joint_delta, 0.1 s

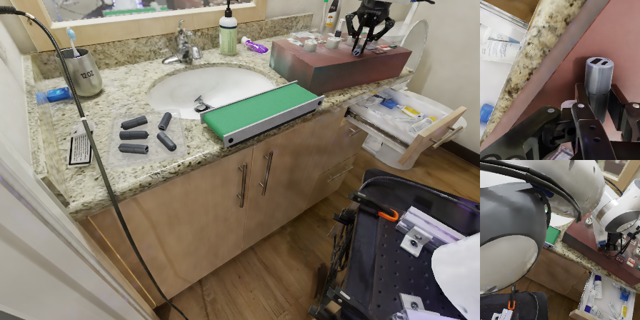R joints -30 20 -30 -112 10 133 26, 541 321 112, 7 0 -100, 6 100 0, 21. Camera -309 314 354, 65 30 -70, 45 -89 4

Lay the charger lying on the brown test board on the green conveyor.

R508459501508471455466479
